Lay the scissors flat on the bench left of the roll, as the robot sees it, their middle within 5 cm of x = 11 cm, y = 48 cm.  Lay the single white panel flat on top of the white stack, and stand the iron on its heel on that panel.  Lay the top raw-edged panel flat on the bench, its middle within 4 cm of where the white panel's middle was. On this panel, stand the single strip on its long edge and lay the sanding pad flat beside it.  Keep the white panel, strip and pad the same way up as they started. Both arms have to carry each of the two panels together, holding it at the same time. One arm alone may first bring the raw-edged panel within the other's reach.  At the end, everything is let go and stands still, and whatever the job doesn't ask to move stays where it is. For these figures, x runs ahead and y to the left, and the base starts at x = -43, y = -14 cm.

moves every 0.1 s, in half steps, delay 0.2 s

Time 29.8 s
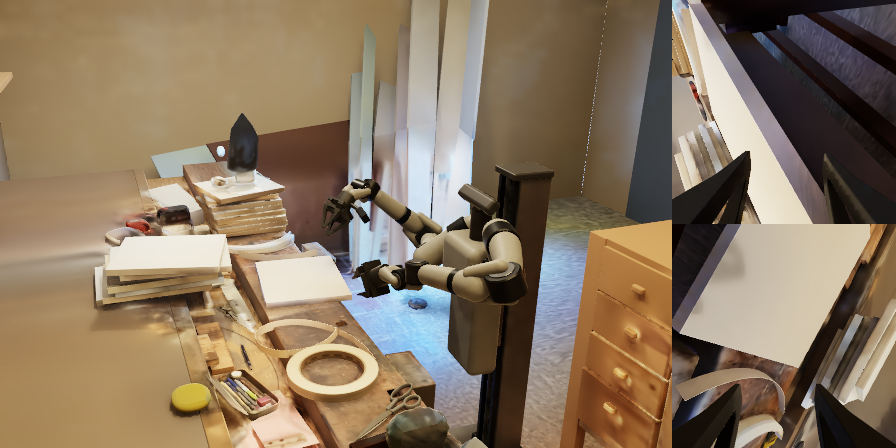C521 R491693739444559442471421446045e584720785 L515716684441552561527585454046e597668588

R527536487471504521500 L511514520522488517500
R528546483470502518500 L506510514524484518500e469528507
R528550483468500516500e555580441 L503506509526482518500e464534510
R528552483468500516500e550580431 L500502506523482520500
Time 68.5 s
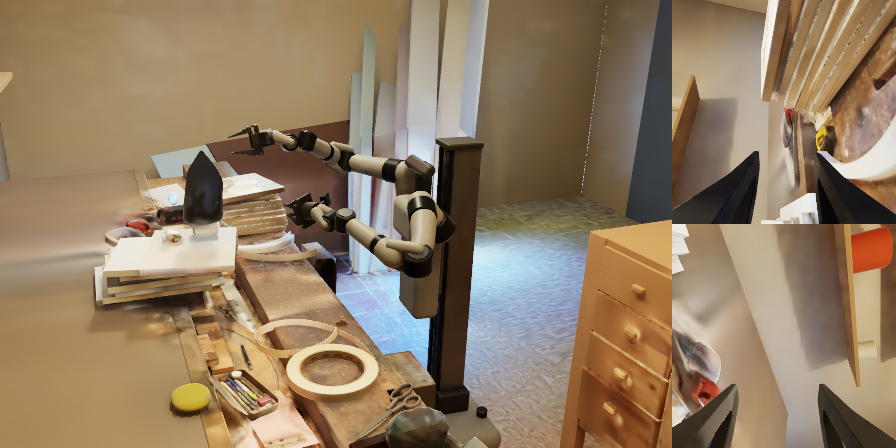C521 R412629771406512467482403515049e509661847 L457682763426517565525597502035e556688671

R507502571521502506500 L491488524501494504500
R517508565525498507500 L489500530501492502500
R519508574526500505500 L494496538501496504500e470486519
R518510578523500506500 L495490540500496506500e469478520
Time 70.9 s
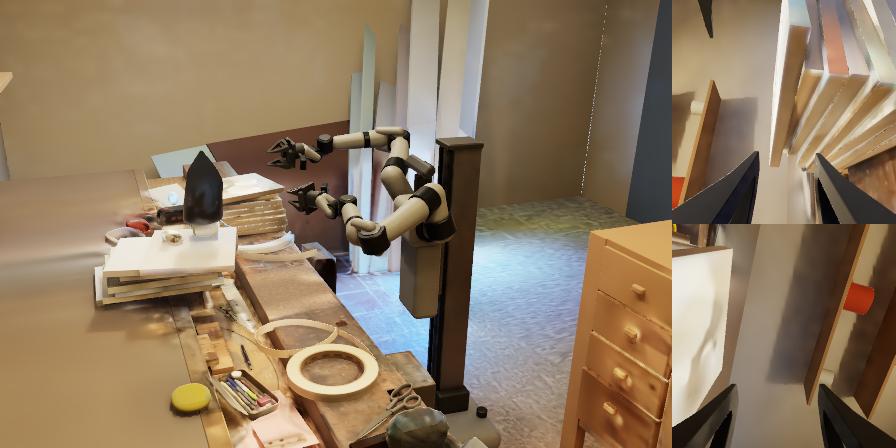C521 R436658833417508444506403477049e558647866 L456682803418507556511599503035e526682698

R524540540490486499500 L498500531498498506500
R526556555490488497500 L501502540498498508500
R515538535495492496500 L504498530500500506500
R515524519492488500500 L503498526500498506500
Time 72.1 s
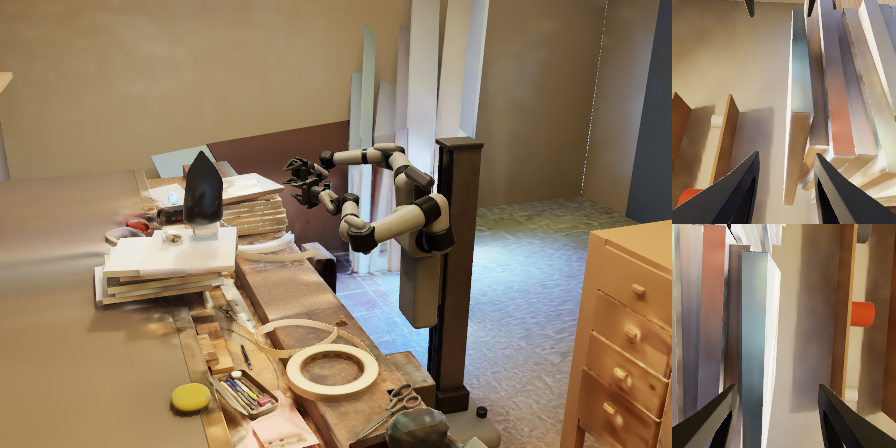C521 R447679850432502427501400495049e554665868 L457681819417500556501600502035e520688712

R504512507496496501500 L498510508498498499500
R504510509496496501500 L498508506
R504512507 L498508506
R504512509498496501500 L496508505499498502500
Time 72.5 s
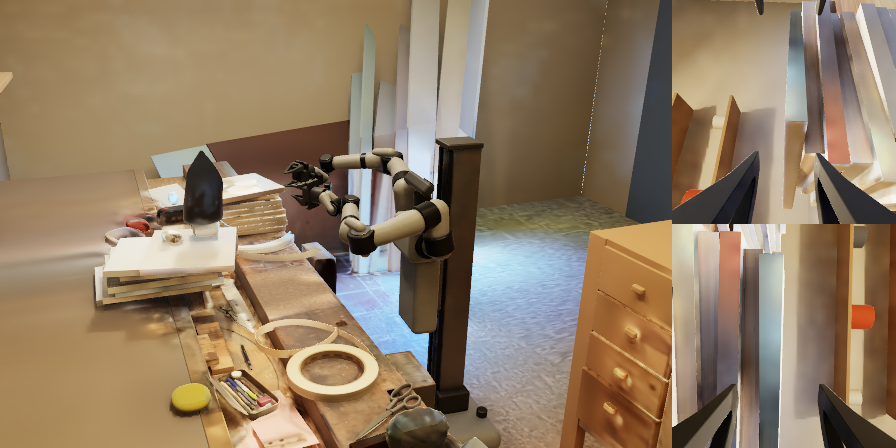C521 R448682852434501425500400498049e553670868 L458683821417500556501600501035e519690714

R503508505 L495508503
R499504504 L496508501
L496508499
R501496498 L496504499
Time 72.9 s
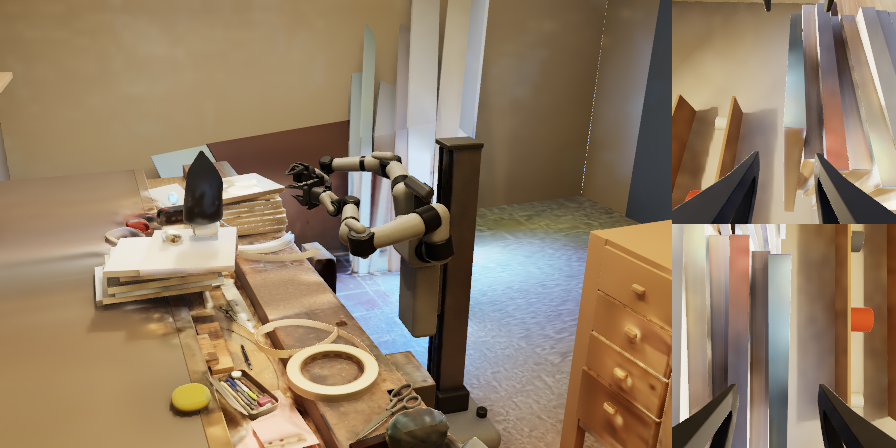C521 R449684853435501424500400499049e552673868 L457683822417499556499600501035e519692715

R501494498 L496504499
R501494498 L496504499
L498504499
hold
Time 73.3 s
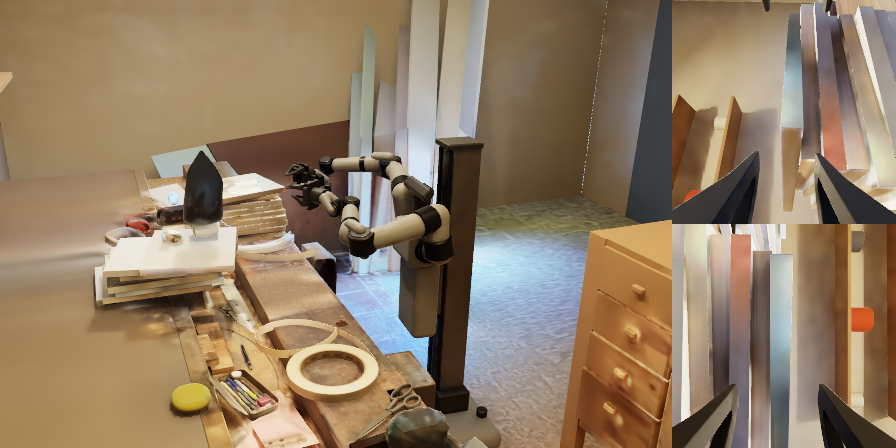C521 R449684853435500424500400499049e552673868 L457683822417499556500600501035e519692716

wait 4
L476502510
L460504518
L468502518
L481500522
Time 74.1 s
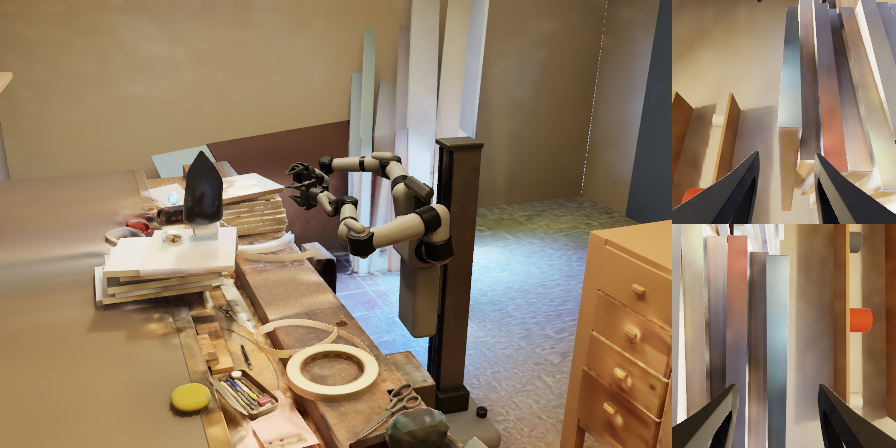C521 R449683853435500424501400499049e552673868 L452684822416500554500600500035e518692718

L480498519
L481500515
L486502515
L490500512
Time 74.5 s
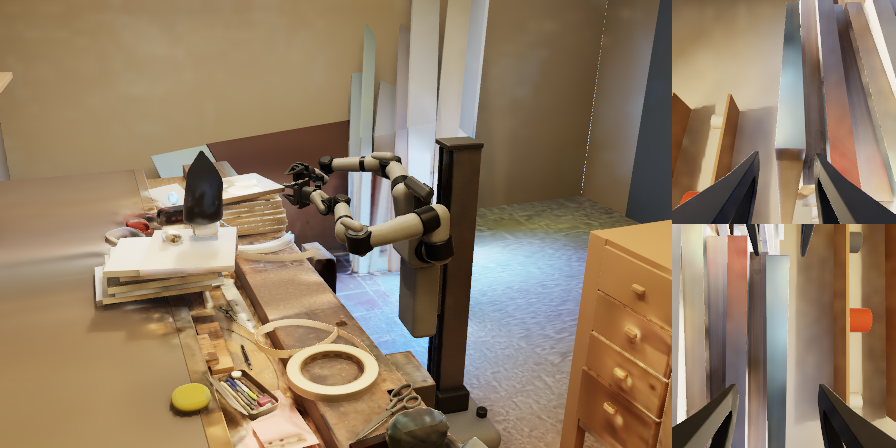C521 R449683853435500424501400499049e552673868 L447684826416500554500600500035e517693722

L493500510
L491500510
L491500510
L491500510
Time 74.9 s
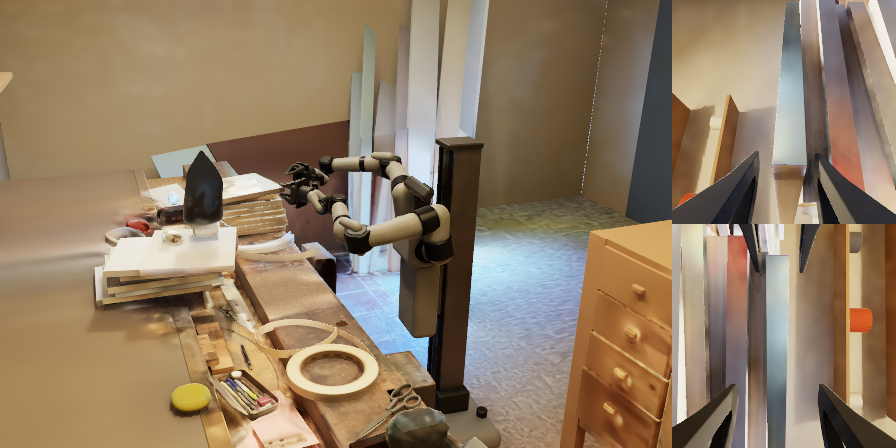C521 R449683853435500424501400499049e552673868 L445684827416500554500600500035e517693724

L493500509
L498500506
L501500504
hold
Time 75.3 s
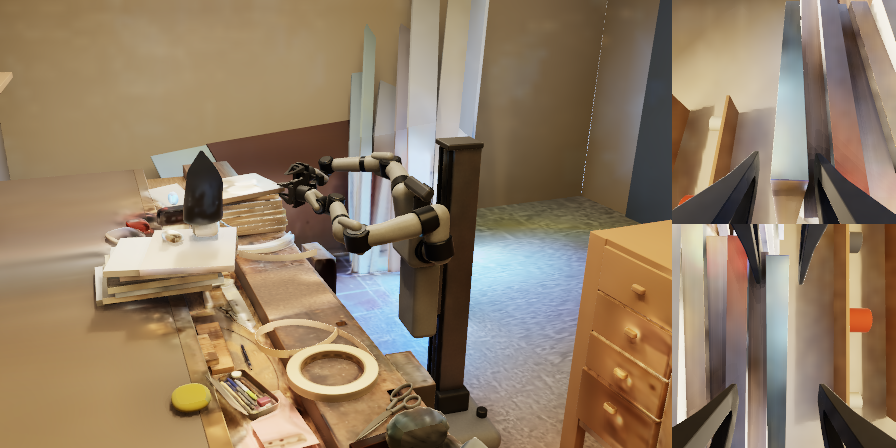C521 R449683853435500424501400499049e552673868 L444684828416500554500600500035e516693725

hold
hold
hold
L500502500500500500465
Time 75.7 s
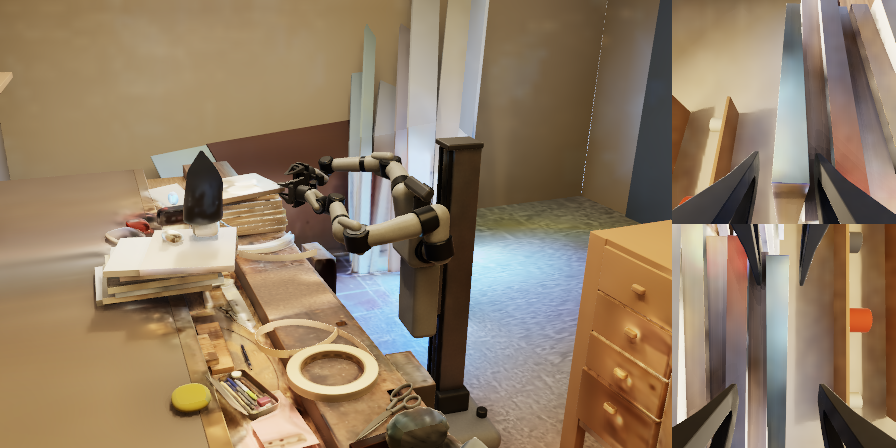C521 R449683853435500424501400499049e552673868 L444683829416500555500600500035e516693725

L500502500500500500465
L500500500500500500480
L500500500500500500483
L500500500500500500482
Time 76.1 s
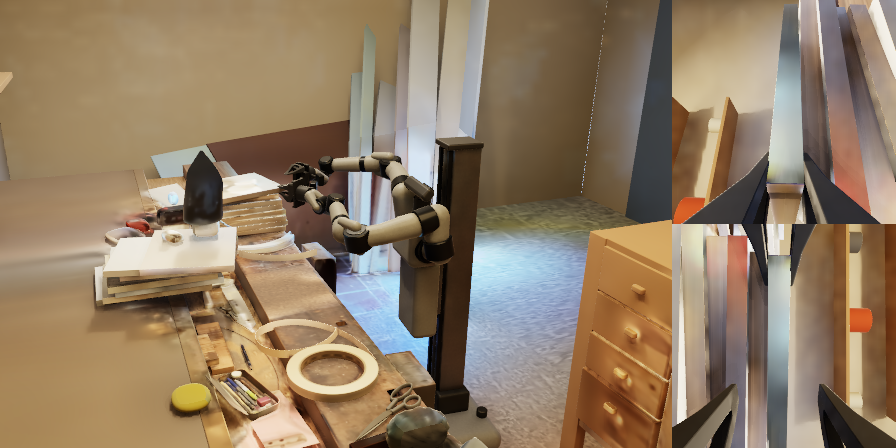C521 R449683853435500424501400499049e551673868 L444684829416500555500600500018e516693725

L501500498500500500482
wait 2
R490504493 L514502502500504500490
R480504484 L524502505500508500490
R473504478499498498500 L531502507500510500490
R475506478 L533502509500510500490
R480508484 L532504513500510500490
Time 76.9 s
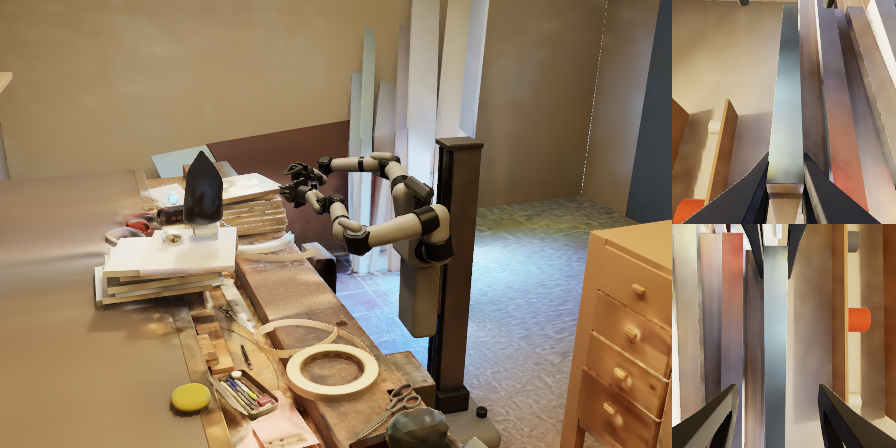C521 R446683850436499423501400501049e550673868 L446684828418500557501600500019e517694723

R484506491 L526504511500510500490
R486506492 L524504509500508500490
R484506491 L524504509499508502490
R484506489 L524504511499508502490
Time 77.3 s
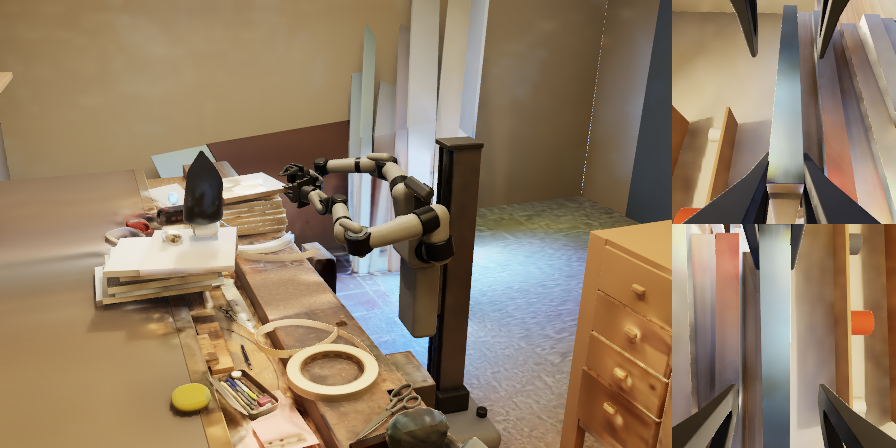C521 R443683847436499423500400501049e547674867 L450684828420501561501600500019e517694721

R484506491 L524504511500508500490
R489504495502500501500 L520502510500506500490
R492504498 L514504508
R496506501 L510504507
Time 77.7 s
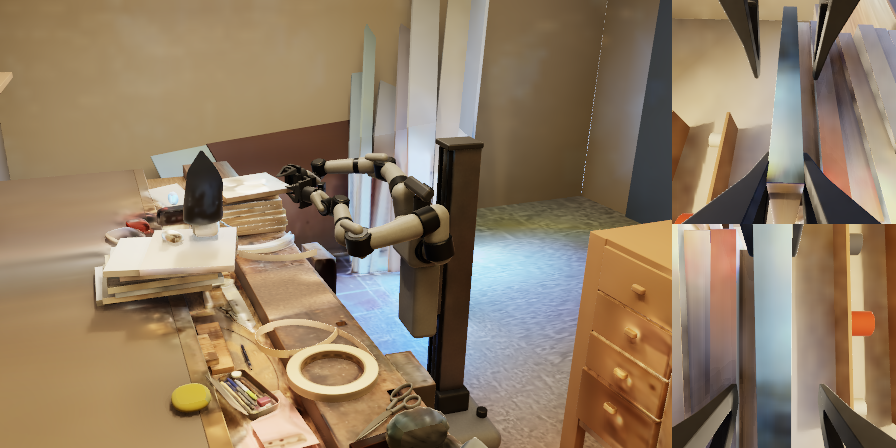C521 R441683846437499422500400501049e546674867 L452684829422501562501600500019e517694720

R498506501 L510504507
R498504501 L510504507
R498504501 L510504507
R498504501 L510504507
R498504499 L507502506
L503502503
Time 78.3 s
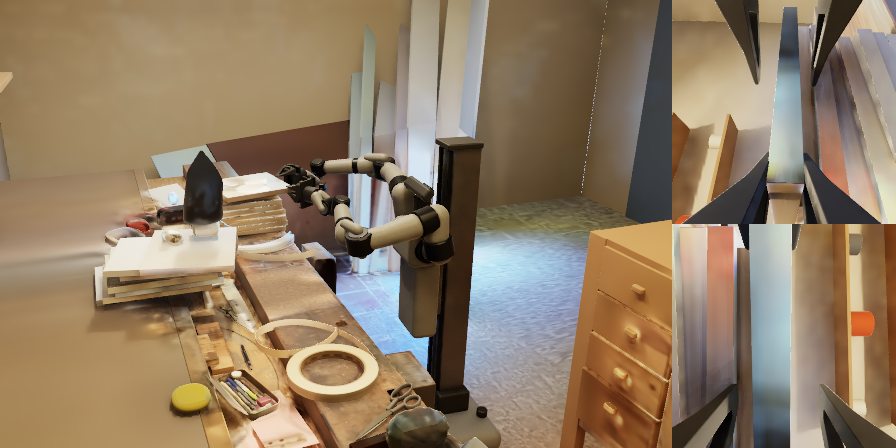C521 R441683846437499423500400501049e545674867 L452684829422500563500600500019e518694719

hold
hold
R500502500500498500460
R502502501500498500460
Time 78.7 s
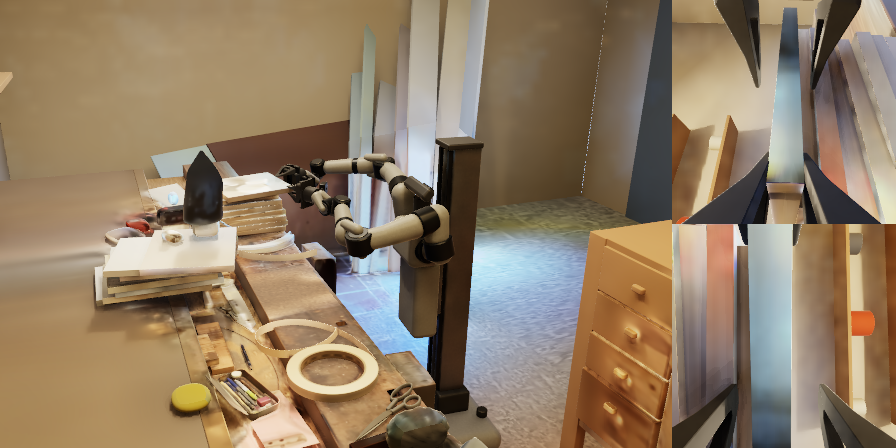C521 R441683846436499423500400501049e545674867 L453684829422500563500600500019e518694719

R502502501500500500466
R502500501500500500483
R502500501500500500483
R502502501500500500483
